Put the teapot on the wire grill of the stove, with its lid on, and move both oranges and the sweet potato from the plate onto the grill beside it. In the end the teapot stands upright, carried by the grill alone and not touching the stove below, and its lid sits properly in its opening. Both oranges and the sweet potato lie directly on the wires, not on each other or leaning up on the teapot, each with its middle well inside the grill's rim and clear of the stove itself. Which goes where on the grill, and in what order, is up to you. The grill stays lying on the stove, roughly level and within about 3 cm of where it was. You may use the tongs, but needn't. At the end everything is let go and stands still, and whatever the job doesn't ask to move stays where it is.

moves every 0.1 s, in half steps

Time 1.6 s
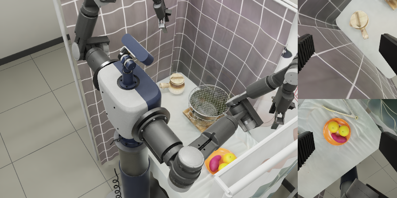C549 R630756444502600500485500401074e591740455 L524755606528594518486523404074e443646538

L512492493501500496500e495500497
L543468471498502484500e484498487
L582432442497506469500e469496474
L618390410496510456500e453496459
L635348376493512445500e439498447
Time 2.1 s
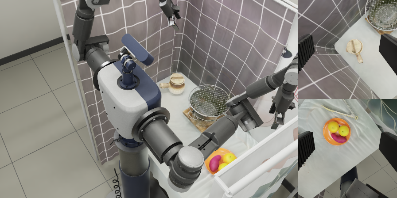C549 R630756444502600500485500401074e591740455 L544738591551585514487523404074e436646532

L637312346493514438500e428502438
L625276309492518430500e416508427
L601250276488522427500e411516421
L545348364494512458500e446512452
L522342349492514458500e444518451
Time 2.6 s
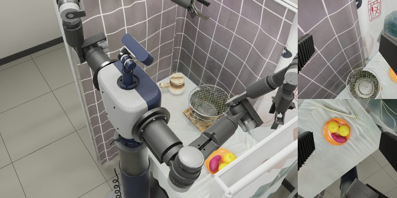C549 R630756444502600500485500401074e591740455 L570688545588547497485522403074e419649516

L513282271484522441500e425530433
L500348339491516460500e446524452
L473362335490516464500e447528450
L448320268482524452500e432544436
L454380335491518467500e449532454
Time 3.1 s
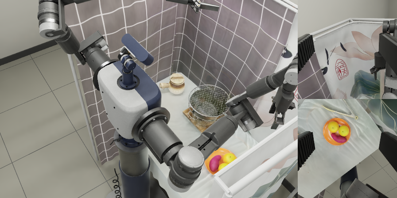C549 R630756444502600500485500401074e591740455 L565644494597508476475516404074e404657502

L441404347490516472500e454536457
L412382297483522464500e443548445
L390390273483526464500e439558440
L395424307486522471500e450554450
L409452348490518479500e460548459
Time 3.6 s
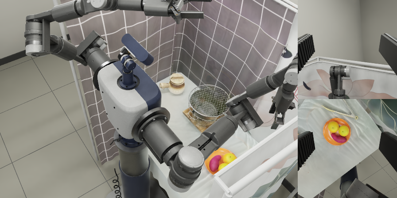C549 R630756444502600500485500401074e591740455 L544621446589478460461510409074e392667491

L431472391493514486500e471536471
L460486442496508492500e484522484
L484496480e492510494
L496498499
hold
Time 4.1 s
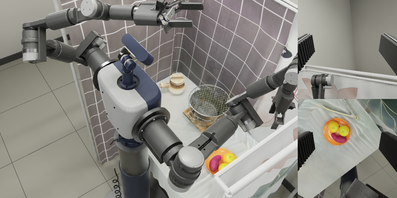C549 R630756444502600500485500401074e591740455 L536618435585473455456510411074e389672487

L498496503
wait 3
L499502497e498508492
L496506488501498498500e497510491
L493514478503496495500e491512492
L485524461504498493500e486516493
L480532451506498492500e482520491
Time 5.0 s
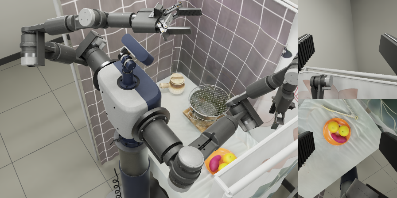C549 R630756444502600500485500401074e591740455 L535622430585470457459513410074e387675485

L472540438509496489500e479524488
L462550427512496486500e476530486
L450560409518498481500e473530489
L440570402512500479500e472536488
L427584389517502478500e468550479
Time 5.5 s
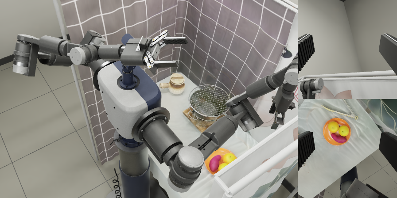C549 R630756444502600500485500401074e591740455 L523635410581461456465529411074e381683481

L417592390521502473500e470554477
L405600386519504472500e468556479
L391616382522506471500e468560479
L376628383524512468500e467564481
L364644387525516466500e470568480
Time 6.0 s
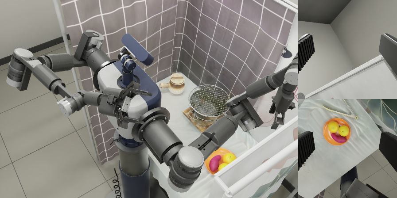C549 R630756444502600500485500401074e591740455 L499659384567450446472551419074e374696476

L355660393525518466500e472570481
L345672404525522466500e474574481
L340684419524526468500e478576483
L338694440523530470500e478578486
L339700460523532472500e482580488
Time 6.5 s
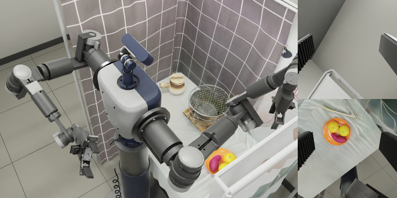C549 R630756444502600500485500401074e591740455 L454708361533447422476575439074e368717472

L343702479523532477500e482578491
L349698500522534481500e484576494
L358692518520534484500e488576497
L373680535519532489500e492572497
L388664545519530493500e493566500
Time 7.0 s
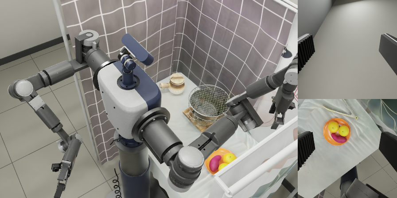C549 R630756444502600500485500401074e591740455 L416755365499459409472588461074e364735470

L402642553516528494500e494560501
L419622557514526497500e497556501
L436602553513520499500e499546502
L451578544510516499500e498534503
L465554534507512500500e499526502
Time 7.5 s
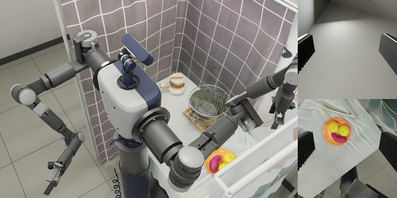C549 R630756444502600500485500401074e591740455 L398781377480468407468592476074e364746471

L482532519504506501500e499516502
L493512507e499506502
hold
hold
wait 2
L498512503501502498500e503508499
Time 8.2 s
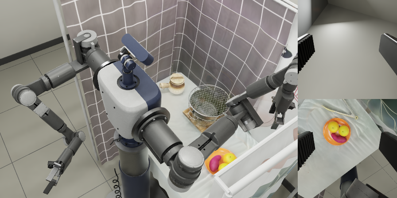C549 R630756444502600500485500401074e591740455 L396784379478470407468592478074e364750471

L489544512508508496500e506526499
L482590527516514491500e513552499
L479634546522520488500e520578499
L482672570531526487500e533600501
L493696597537530488500e544616506
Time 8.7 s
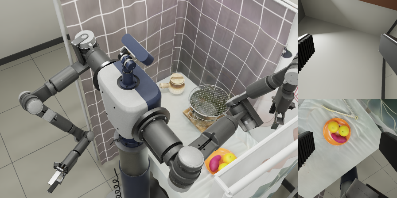C549 R630756444502600500485500401074e591740455 L389815392458490410473596502074e369766472

L512710626541532489500e559628513
L532712654546530492500e573634520
L555706684553528497500e588636527
L576682702555526501500e603632537
L598652714554520505500e616626546
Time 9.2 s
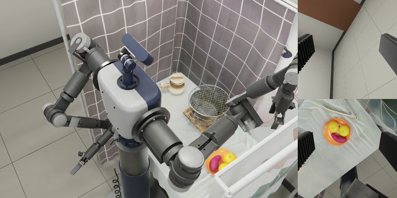C549 R630756444502600500485500401074e591740455 L398865437434526429481585550074e389798478

L613618717554512509500e626614553
L620582713553504511500e630598558
L624546696550498512500e630580561
L621516675544494513500e630562561
L615494651539490514500e624546559
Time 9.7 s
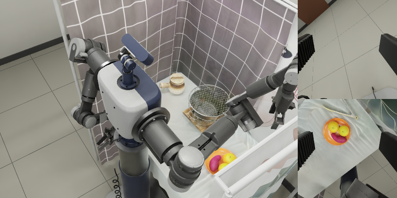C549 R630756444502600500485500401074e591740455 L423879484428543446473555579074e418819491

L606480626534486511500e614532557
L590472599528486509500e598520548
L574470573522486507500e580510539
L557476552514488504500e559506530
L533486529508494503500e535502519
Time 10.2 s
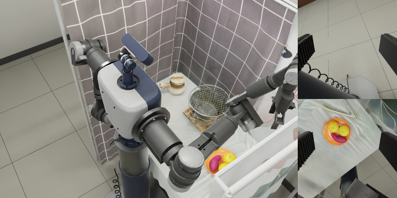C549 R630756444502600500485500401074e591740455 L444872508429548448459532585074e441824502

L514494512e514500507
L503498502
hold
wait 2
L514504512502500497500e508500506
L544516546509500487500e530504523
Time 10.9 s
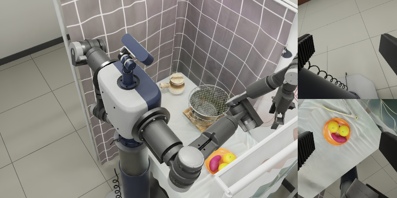C549 R630756444502600500485500401074e591740455 L447872511431551449459531586074e445824505

L586526591518498473500e557504545
L628526636524498463500e584502568
L661514673530500455500e605492584
L685490698536500450500e617478595
L693458711538498446500e621464600
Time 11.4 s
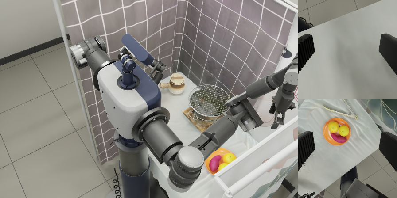C549 R630756444502600500485500401074e591740455 L484875552456583467469521593074e468821523

L695426719541498446500e623448601
L682400713539498449500e614434595
L659382690536500454500e601428587
L629380660531498461500e580430570
L591398619524498471500e559442552
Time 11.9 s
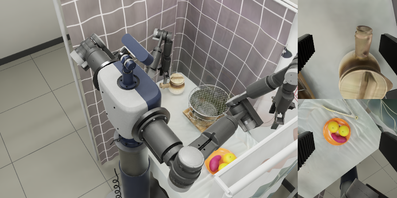C549 R630756444502600500485500401074e591740455 L524850600494600496474502596074e492807543

L553434572514498483500e535462531
L521472526504500493500e514484512
L504494505
hold
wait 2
L502518504503500499500e493508496
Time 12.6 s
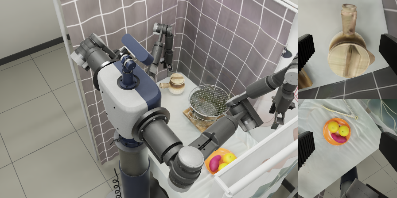C549 R630756444502600500485500401074e591740455 L529844606500600500474500596074e496803547

L507566514507502497500e475528483
L509622518508502496500e453548469
L506660509507502493500e436560459
L501666496504500491500e429560455
L493646486501496491500e436550459
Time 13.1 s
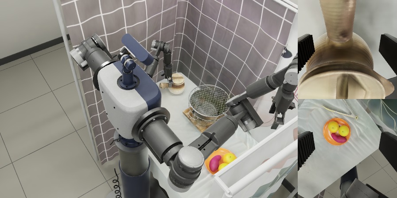C549 R630756444502600500485500401074e591740455 L533877610509599508475494597074e484814539

L489594488502496494500e457530471
L490538493e481512485
L494512494
hold
hold
hold
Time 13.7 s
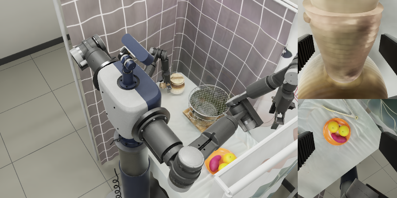C549 R630756444502600500485500401074e591740455 L531885609510599509473494596074e479818535

L500500500500500500460
L500500500500500500460
L500500500500500500460
L500500500500500500460
L500500500500500500466
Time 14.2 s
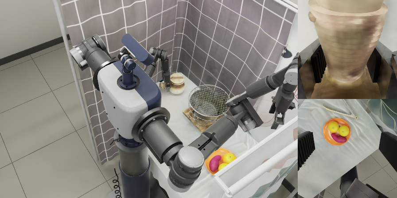C549 R630756444502600500485500401074e591740455 L531885609510599509473494596035e478818536

L500500500500500500466
L500500500500500500466
L500494500
L500490500
L499484502e476516529
L500482500e469520539
L493490510
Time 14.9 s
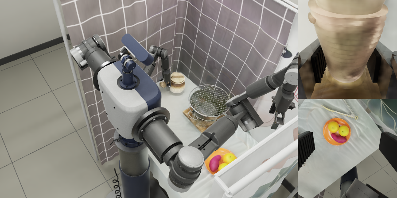C549 R630756444502600500485500401074e591740455 L532883608510599508472495596035e476820539

L498496506
hold
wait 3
L506474506e516490506
L514406519502502501490e550468519
L524330526504502501490e585438531
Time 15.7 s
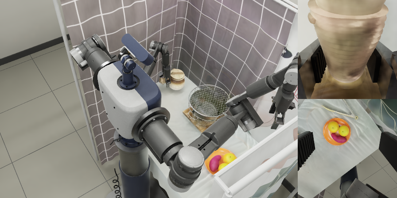C549 R630756444502600500485500401074e591740455 L531870610507599508473494596035e481816542

L528292519e600418533
L524304504502498494490e591414529
L518366498499498494490e562436519
L512440501e528470509
L504484501
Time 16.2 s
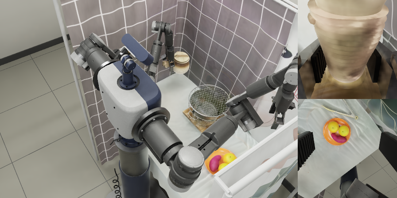C549 R630756444502600500485500401074e591740455 L535838611509599509473494596035e497802547

hold
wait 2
L528498490499508497490e503498499
L593492458502530494490e507490500
L653488412502552494490e512484501
L673494368501564498490e515478503
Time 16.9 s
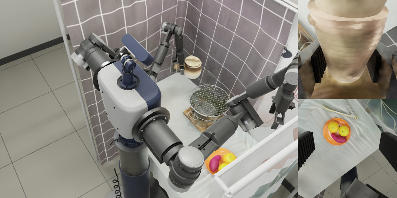C549 R630756444502600500485500401074e591740455 L557836598515599505499495600035e498800547

L649506349501564503490e514476504
L601516363501552506490e511482505
L552516412501532506490e507488504
L516508465502514504490e502496501
L504502493
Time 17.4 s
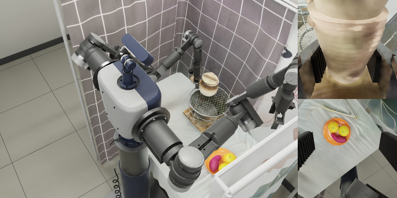C549 R630756444502600500485500401074e591740455 L576839574513599501531495595035e500796548

L500500500
hold
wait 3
L500506500
L500510500
L500514500e487512530
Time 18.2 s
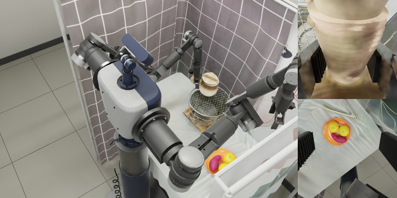C549 R630756444502600500485500401074e591740455 L576840574513599501531495595035e500796548

L500512500e486510539
L496510509
L499508504
L500508500
L498508499e489506531
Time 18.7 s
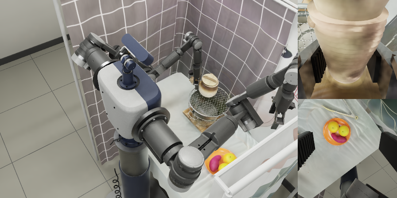C549 R630756444502600500485500401074e591740455 L576843573513599501531495595035e498798553

L500508500e487506537
L497504512
L499502504
L500504500
L500504500500500500540e493502517
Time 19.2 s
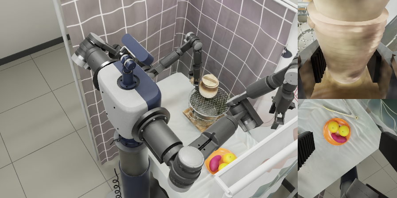C549 R630756444502600500485500401074e591740455 L577844574513599501531495595035e497799558

L500502500500500500540e493502517
L498500506500500500537
L499500502500500500519
L499500502500500500505
hold
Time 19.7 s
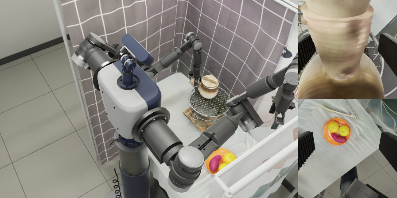C549 R630756444502600500485500401074e591740455 L577844574514599501531495595072e496799560

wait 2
L498490499
L500480500
L502486501
L502494501
hold
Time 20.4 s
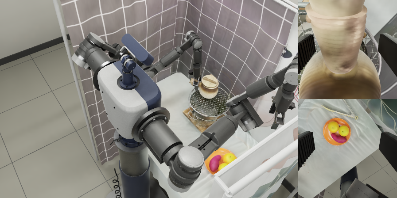C549 R630756444502600500485500401074e591740455 L576841574513599501531495595072e497798560

hold
L493492503e501500498
L472472510502502504500e502498497
L446450517504502508500e507494497
L427432519505500511500e508492496
L413424514502500511500e509492497
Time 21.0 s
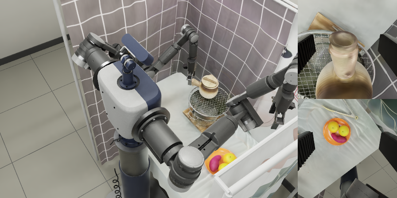C549 R630756444502600500485500401074e591740455 L562830577506600503533495594072e498797559

L410426505498498511500e508492496
L416436497496496507500e508494496
L433450492495496504500e505496496
L460470492e504496498
L485488497e503498499
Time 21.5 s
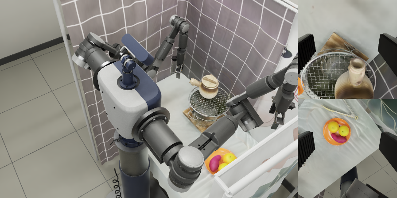C549 R630756444502600500485500401074e591740455 L546817576501600501531499595072e499796559

hold
hold
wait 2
R504510501498498499500e500508500
R519534501494494498500e501532498
R537570503488490497500e501564496
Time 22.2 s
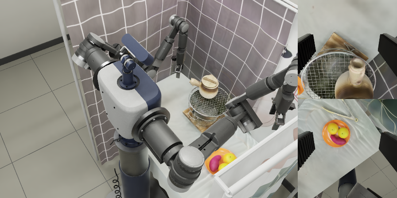C549 R633760445504600498488498401074e591745455 L545817576501600501531499595072e499795559

R549608509482484495500e496596492
R552642516482478495500e488622485
R548670522481474497500e478640476
R536696529484472499500e466652465
R514718540489470502500e451656455
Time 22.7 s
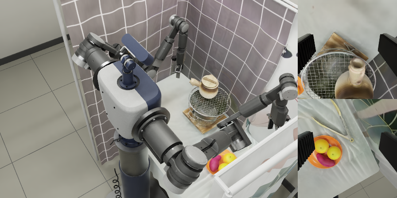C549 R646800452512598487510485402074e585776449 L545817576501600501531499595072e499795559

R486730546494468506500e437654446
R455734549499468509500e426646438
R427728548504472512500e416630435
R405710542509478516500e415612433
R392684536509482518500e420592437
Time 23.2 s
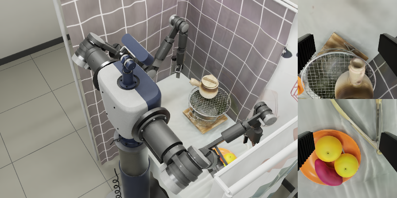C549 R632854467507600495535492406074e567808435 L545817576501600501531499595072e499795559

R394650525508486517500e430570443
R412608516507492514500e445550456
R443564506503496509500e466528472
R477526499e484512487
R494506498
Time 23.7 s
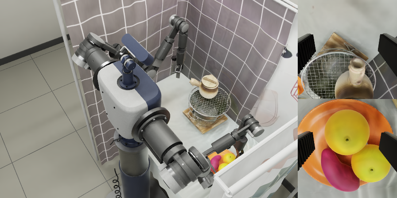C549 R618873470499600499540500408074e557818427 L545817576501600501531499595072e499795559

hold
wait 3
R498510499
R495518497
R492522497e504514472
R492524497e511514466
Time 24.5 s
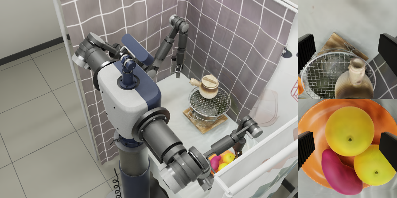C549 R616876470499600500540500408074e557819425 L545817576501600501531499595072e499795559

R501524491
R501522496
R498514499
R498512499e509506479
R498514499e512508474
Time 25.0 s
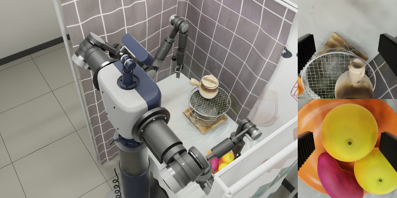C549 R616881470499600500540500408074e558821420 L545817576501600501531499595072e499795559

R503514495
R503512499
R500512500
R498508499
R500506500e508504484
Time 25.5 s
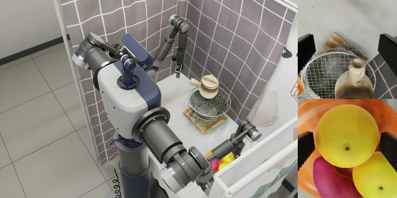C549 R616884469500600499540499408074e559822419 L545817576501600501531499595072e499795559

R500506500e511504483
R503504495500498500495
R501500498501500498495
R503500499501500498492
R502500501500500500492
